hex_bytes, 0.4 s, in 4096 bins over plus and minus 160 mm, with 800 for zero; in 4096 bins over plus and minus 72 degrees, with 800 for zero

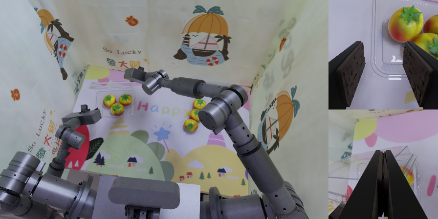R -145 974 597, -51 76 42, 83 55 1, 0. L -348 1070 463, 13 77 63, 98 -20 5, 36. Camera 1180, 1 91 41, 100 -1 0

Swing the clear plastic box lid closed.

5558FD8187B278D7FAFFF6E499866C8817BC886894
